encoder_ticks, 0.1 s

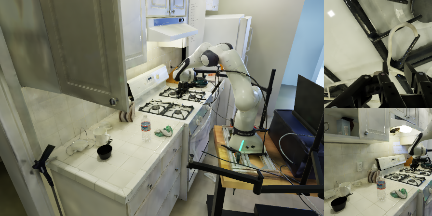R joints -29 34 -24 -105 27 149 -22, 440 -548 93, 17 -17 -97, 73 69 1, 31. Camera 339 1113 780, 14 -89 -43, -99 -16 0
1721,2430,1771,853,2358,3741,1799,31

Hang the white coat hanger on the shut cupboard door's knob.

1685,2533,1807,939,2378,3759,1787,30
